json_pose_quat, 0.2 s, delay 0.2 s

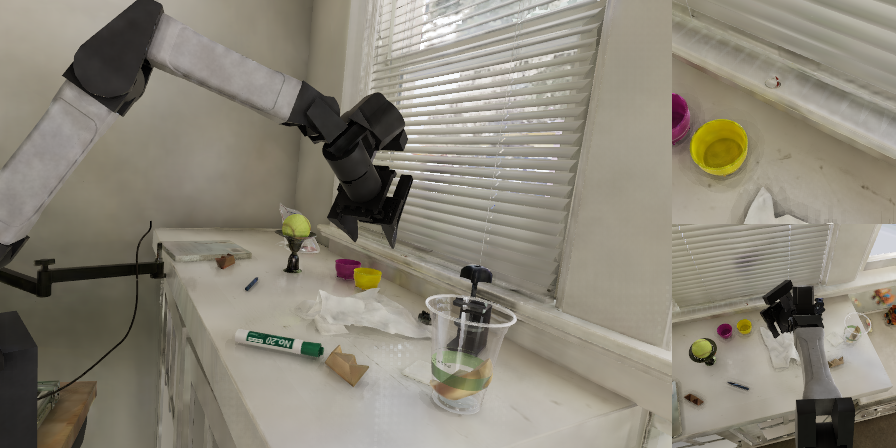R 525 -190 129, 79 18 -58, 24 -97 2, 70. Camera -34 -647 248, 71 69 -14, 71 -70 10
{"arm": {"position": [0.525, -0.190, 0.129], "rotation": [0.044, -0.883, -0.111, -0.455], "gripper": 0.070}}

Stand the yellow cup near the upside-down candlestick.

{"arm": {"position": [0.537, -0.157, 0.123], "rotation": [0.085, -0.873, -0.174, -0.446], "gripper": 0.071}}
